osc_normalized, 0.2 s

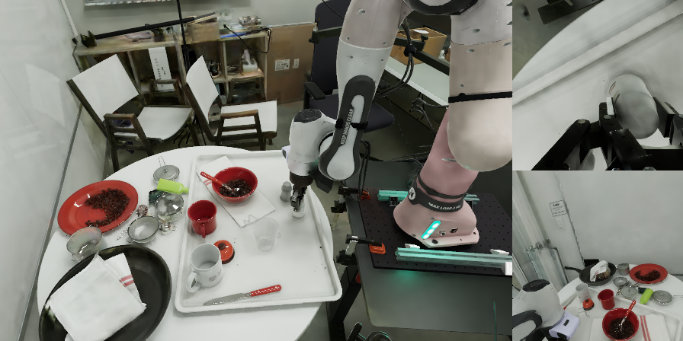R 351 -79 54, -2 1 -100, 34 94 0, 38. Camera 444 570 778, 6 -74 -67, -100 -8 0

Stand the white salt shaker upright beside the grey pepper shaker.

[-0.001, 0.003, 0.001, 0.000, 0.000, 0.000, 0.99]
